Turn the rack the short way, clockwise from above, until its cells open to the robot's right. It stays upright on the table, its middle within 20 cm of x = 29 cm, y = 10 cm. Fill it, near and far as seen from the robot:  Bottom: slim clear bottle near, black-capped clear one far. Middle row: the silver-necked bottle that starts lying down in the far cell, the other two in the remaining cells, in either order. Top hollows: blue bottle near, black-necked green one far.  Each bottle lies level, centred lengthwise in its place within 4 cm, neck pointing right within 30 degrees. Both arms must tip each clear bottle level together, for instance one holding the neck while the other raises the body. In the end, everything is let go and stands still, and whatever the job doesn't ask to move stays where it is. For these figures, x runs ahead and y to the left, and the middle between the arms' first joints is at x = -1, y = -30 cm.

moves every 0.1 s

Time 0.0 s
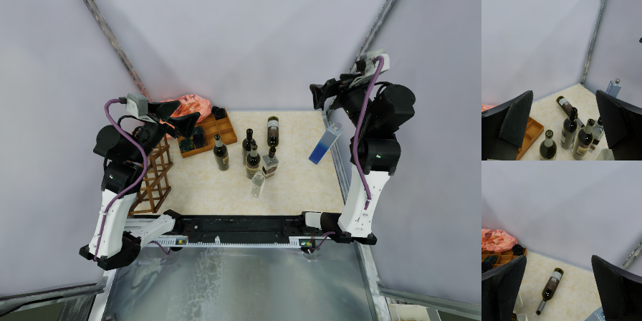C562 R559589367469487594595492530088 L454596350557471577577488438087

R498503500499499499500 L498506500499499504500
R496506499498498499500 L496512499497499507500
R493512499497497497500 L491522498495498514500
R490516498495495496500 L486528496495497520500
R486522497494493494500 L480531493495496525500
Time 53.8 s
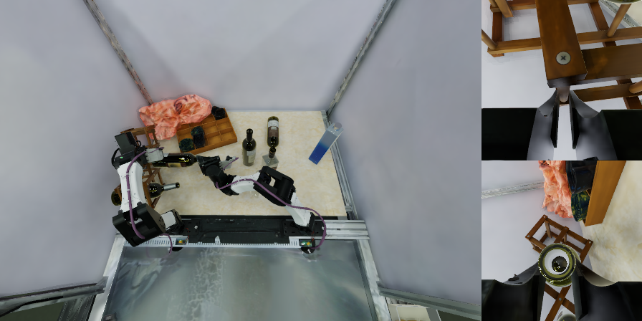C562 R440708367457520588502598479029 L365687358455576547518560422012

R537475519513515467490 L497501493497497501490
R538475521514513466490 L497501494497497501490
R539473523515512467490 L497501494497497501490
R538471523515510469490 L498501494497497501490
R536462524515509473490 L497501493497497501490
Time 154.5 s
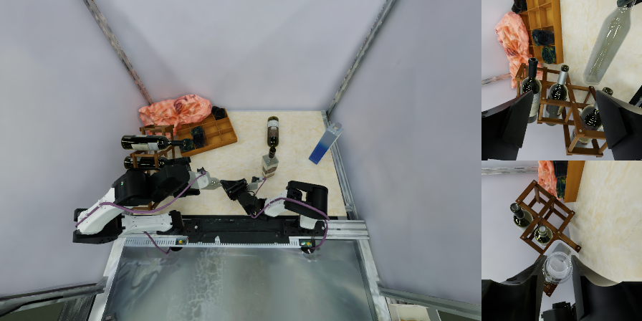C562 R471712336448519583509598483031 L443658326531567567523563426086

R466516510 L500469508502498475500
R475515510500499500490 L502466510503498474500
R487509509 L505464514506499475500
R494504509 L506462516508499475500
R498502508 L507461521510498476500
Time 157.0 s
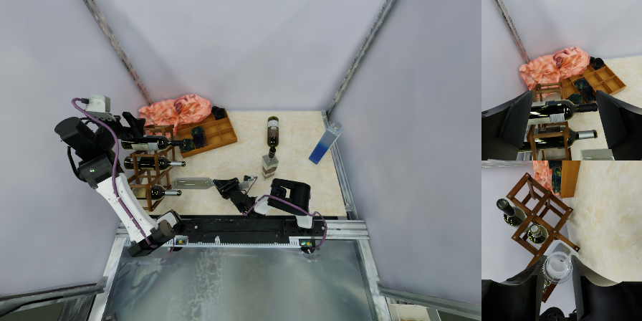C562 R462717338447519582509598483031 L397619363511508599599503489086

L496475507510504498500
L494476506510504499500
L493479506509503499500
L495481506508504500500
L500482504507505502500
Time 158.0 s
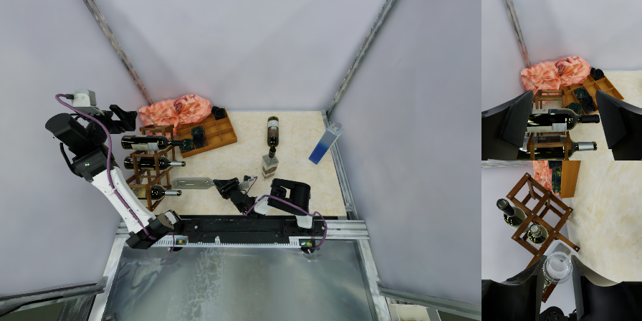C562 R462717338447519582509598483031 L389616367507503600600494493086

L503485501506505504500
L505484499506505505500
L505485499506505505500
L505485499506505505500
L505485499506505505500
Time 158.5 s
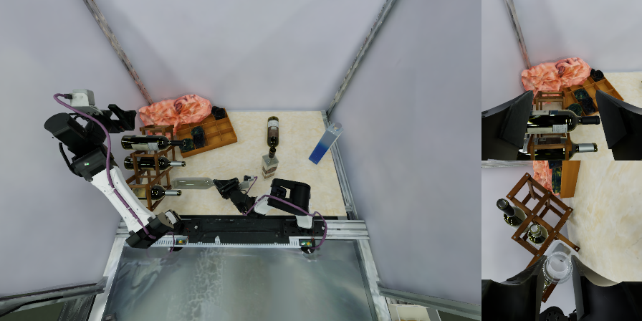C562 R462717338447519582509598483031 L389615367508502600600495492086

L505487499505505504500
L505490499504503503500
L503494500502502502500
L501498500
hold
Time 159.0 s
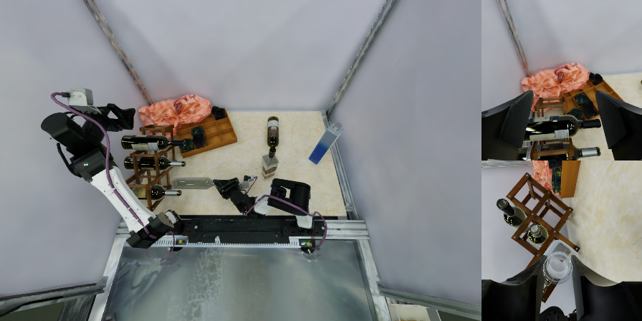C562 R462717338447519582509598483031 L390612366512497599599499488086

L500502500
L499503500
L499503501
L499503501
L499503500
L499503500
L499503500
L499503501
R494496500501500502490 L499503500
R488494501 L500503500
R482493502501500503490 L499503500
R477493504501500504490 L500502500
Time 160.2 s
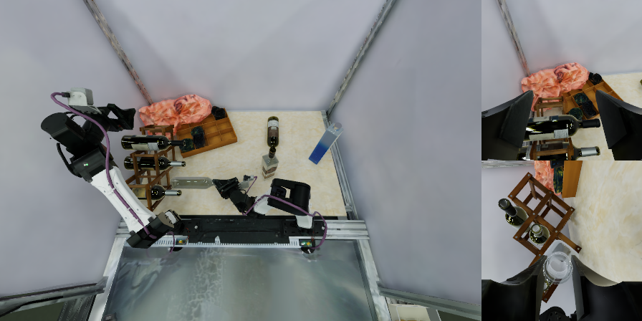C562 R461715339446518582507598484031 L391612366512498599599498488086

R475496504501500503490
R478504503
R480508501
R480508501500499500490
R479507500
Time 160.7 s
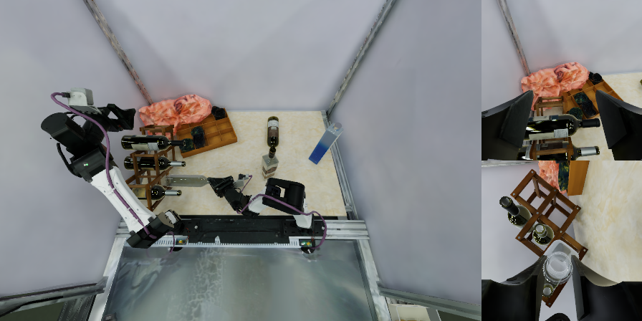C562 R455715341446516583505599484031 L390612366511498599599498489086

R480506499
R482506499
R482505498
R482506498
R482507497500499500490
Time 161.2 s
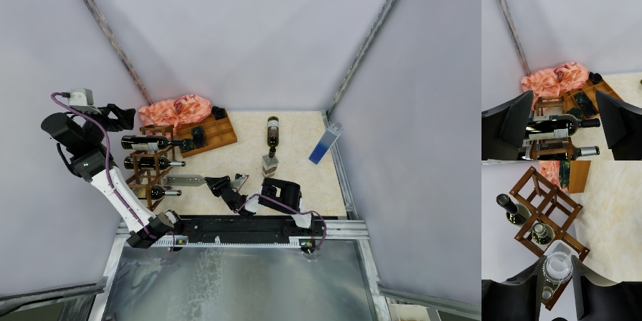C562 R451715341445515582504599485031 L390612366511498599599498489086

R482508498
R486508498
R488506498
R491504497
R491503497
R491504497
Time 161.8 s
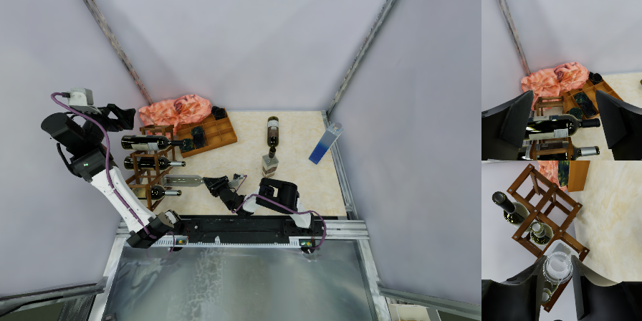C562 R449716341445515582504599485031 L390612366511498599599498489086

R491504498
R493504498
R497505499
R500504500
R501503501
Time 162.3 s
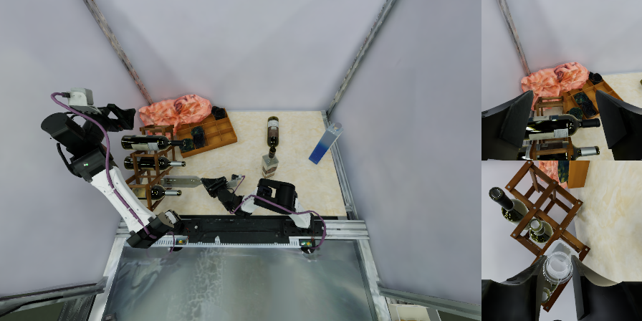C562 R447717341445514582503599485031 L390612366511498599599498489086

R501502501
hold
hold
hold
hold
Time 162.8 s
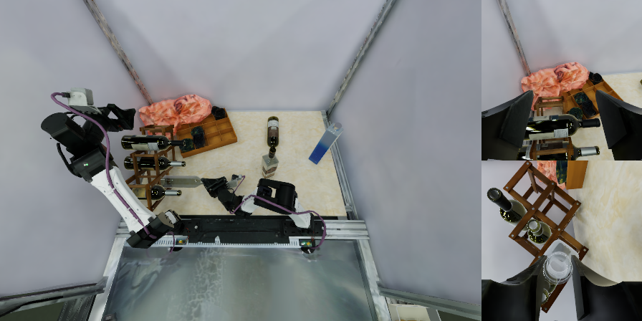C562 R447717341445515582504599485031 L390612366511498599599498489086

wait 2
R492502501
R485504502500499501490
R474506502501499503490
R468508501501498503490
R464507499501498504490
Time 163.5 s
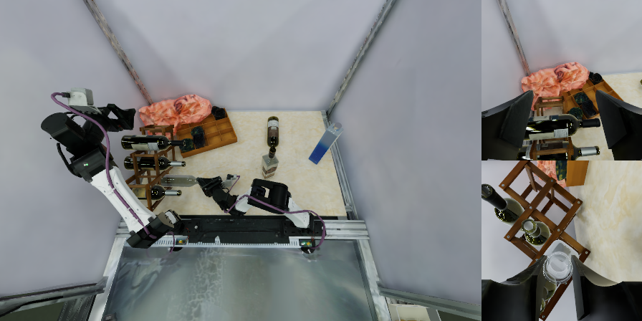C562 R439720342445514582502599485031 L390612366511498599599498489086

R463504498501497505490
R467500497501497505490
R471500498501498505490
R476502498501498504490
R478504498501498503490
